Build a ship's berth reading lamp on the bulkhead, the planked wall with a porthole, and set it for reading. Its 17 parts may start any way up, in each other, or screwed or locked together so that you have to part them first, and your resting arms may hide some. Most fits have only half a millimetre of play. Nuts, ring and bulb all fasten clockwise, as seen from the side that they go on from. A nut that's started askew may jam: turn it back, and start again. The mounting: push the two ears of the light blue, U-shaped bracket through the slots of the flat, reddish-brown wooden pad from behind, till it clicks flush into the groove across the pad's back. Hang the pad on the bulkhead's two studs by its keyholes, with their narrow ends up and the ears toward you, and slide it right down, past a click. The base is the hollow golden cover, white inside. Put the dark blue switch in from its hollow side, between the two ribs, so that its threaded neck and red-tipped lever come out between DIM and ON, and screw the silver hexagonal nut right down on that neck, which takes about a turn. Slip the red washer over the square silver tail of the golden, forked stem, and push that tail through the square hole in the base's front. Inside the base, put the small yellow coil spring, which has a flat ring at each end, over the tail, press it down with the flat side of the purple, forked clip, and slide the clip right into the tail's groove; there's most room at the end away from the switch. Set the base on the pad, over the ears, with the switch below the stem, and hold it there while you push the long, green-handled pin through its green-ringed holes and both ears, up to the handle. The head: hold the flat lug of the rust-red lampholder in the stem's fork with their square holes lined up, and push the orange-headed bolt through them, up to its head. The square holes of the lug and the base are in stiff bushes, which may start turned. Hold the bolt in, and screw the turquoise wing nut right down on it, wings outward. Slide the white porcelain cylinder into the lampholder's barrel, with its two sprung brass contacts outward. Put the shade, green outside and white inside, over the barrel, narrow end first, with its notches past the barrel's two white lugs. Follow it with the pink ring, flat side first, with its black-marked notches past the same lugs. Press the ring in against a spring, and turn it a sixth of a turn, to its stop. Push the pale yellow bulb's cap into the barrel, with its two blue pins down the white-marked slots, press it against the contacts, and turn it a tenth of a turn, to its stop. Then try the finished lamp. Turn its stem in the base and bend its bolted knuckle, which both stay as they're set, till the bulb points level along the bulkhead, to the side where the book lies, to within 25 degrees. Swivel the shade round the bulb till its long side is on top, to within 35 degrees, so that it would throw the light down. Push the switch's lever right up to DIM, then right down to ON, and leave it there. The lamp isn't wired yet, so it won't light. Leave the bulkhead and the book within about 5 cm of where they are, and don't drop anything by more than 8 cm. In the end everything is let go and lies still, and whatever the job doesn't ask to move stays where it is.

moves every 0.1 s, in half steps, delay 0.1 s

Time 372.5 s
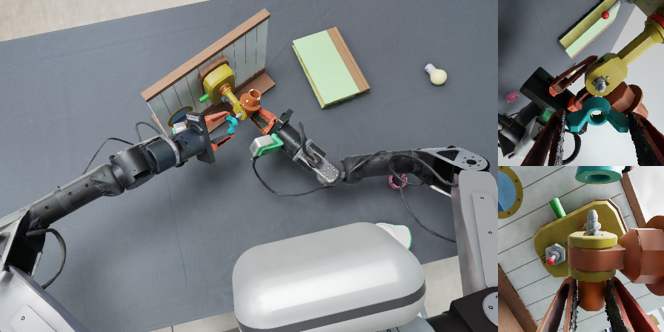C574 R502713346424491564533410527017 L491705332572543555483435574043

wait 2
L499502506
L498504510500496498490
L499506514
L503506513500498498490
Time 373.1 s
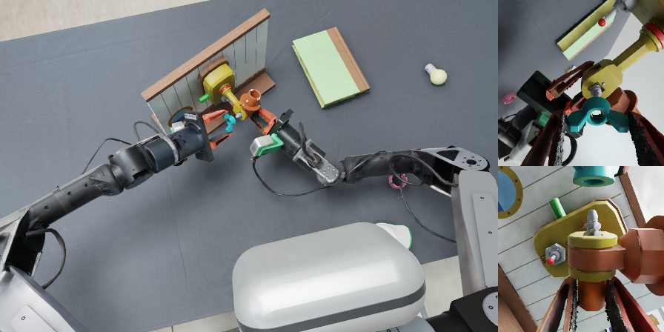C574 R502713346424491564533410527017 L489706333571542556480435574043

L504504509
L512502503
L514502503
L514502503
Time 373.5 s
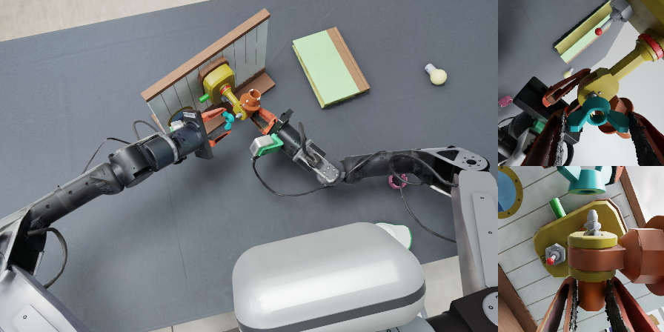C574 R502713346424491564533410527017 L489706335571542557479436574043

L510502502
L508500500
L506500499
L506498499
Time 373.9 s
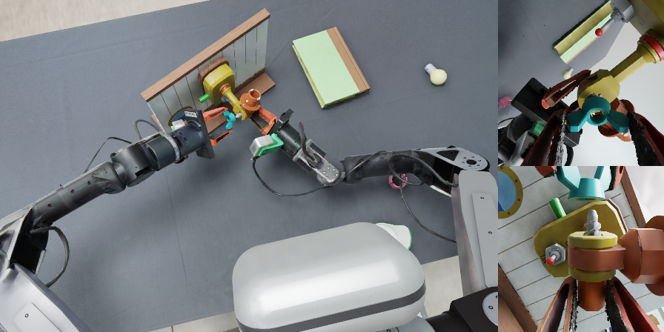C574 R502713346424491564533410527017 L490707335571542557479436574043

L508498500
L506498499
L504500499
hold
hold
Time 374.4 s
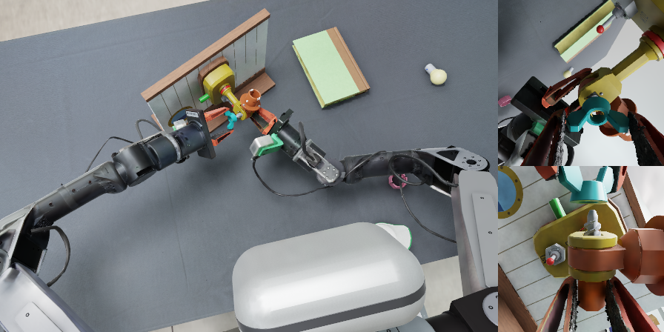C574 R502713346424491564533410527017 L490707335571542557479436574043

L497494497502500500490
L494486492503498503490
L495492497
L500502500500500500490
L499506504
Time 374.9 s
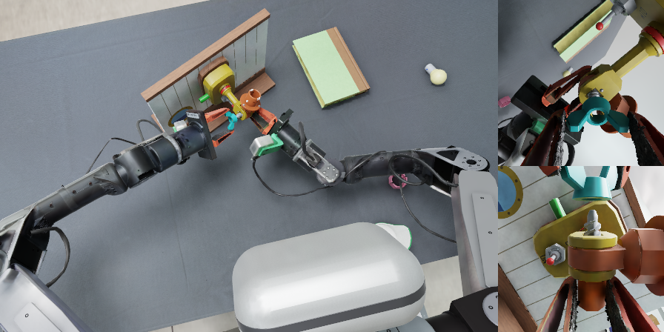C574 R502713346424491564533410527017 L491706334570542557479435573043

L501504504
L503502507
L503500505
hold
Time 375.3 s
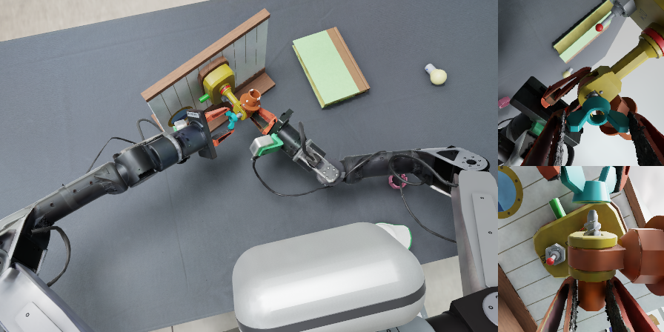C574 R502713346424491564533410527017 L491706335570542557479435573043

hold
hold
L501502504
L505504505
L507504504
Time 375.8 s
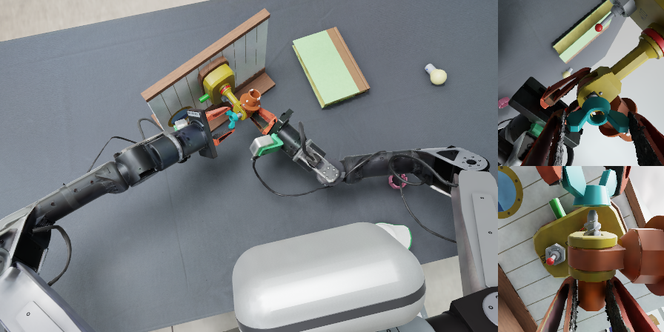C574 R502713346424491564533410527017 L491707336570542558479435573043

L509506504
L507506504
L509506504
L505504503
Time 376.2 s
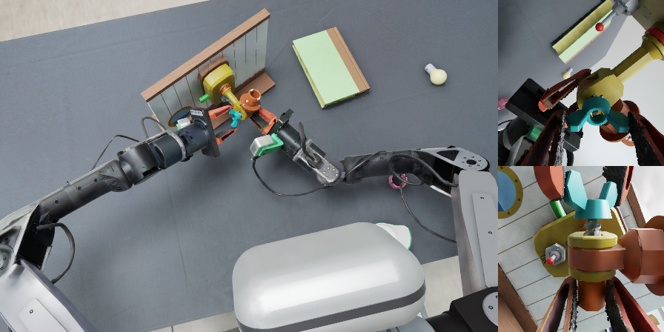C574 R502713346424491564533410527017 L493707336570542557479435573043

L504504501
L500500500
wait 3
L500500502524514520490
L502500502548528540490
L502500502556532543490
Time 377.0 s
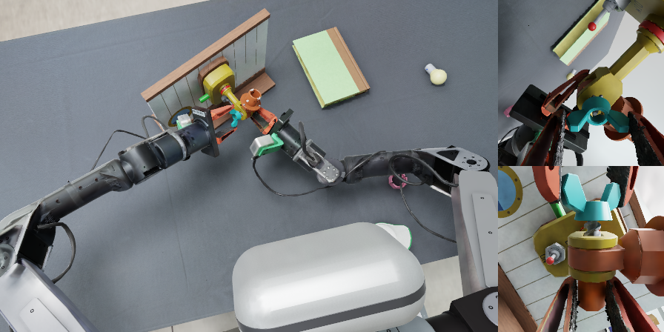C574 R502713346424491565533410527017 L493707337570541558491425565043

L503500503555534545490
L503500503555534545490
L503500503556532543490
L503500503554532543490
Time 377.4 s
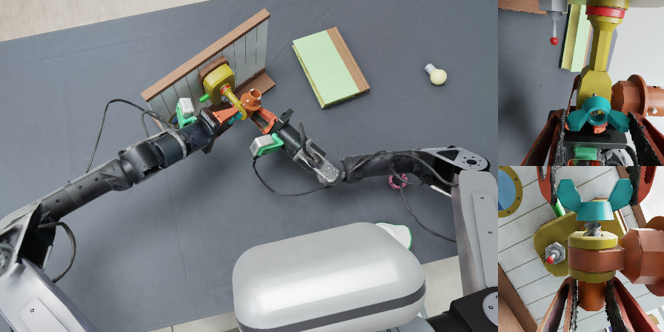C574 R502713346424491565533410527017 L493707337571541558536409520043

L503500503555534545490
L503498503553532545490
L503500503553532545490
L506500501555534545490
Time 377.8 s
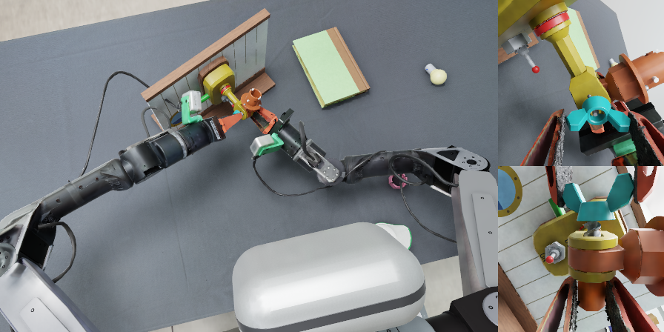C574 R502713346424491565533410527017 L493708337571541557564429472043

L506500501555534545490
L506500501555532545490
L506498501555532545490
L506498499555534545490
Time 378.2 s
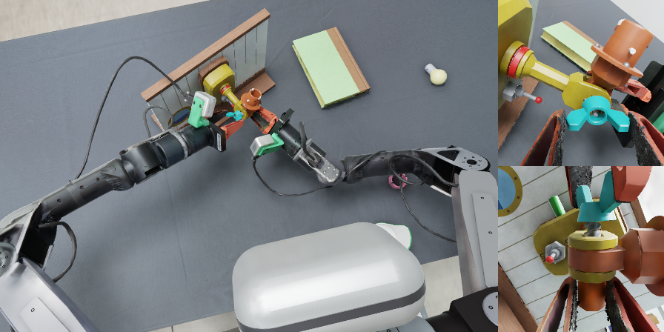C574 R502713346424491565533410527017 L493708337571541557570466437043

L506498499555536545490
L506498499555534545490
L508498500556534543490
L511498498555534545490
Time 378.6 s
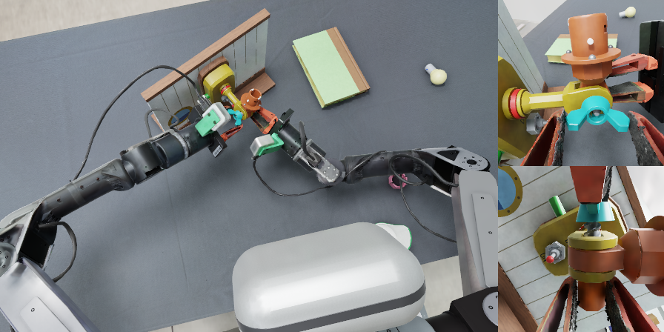C574 R502713346424491565533410527017 L493708337570542557550528418043

L509498498554534543490
L509498498557536546490
L508498500556534543490
L512500503554534543490
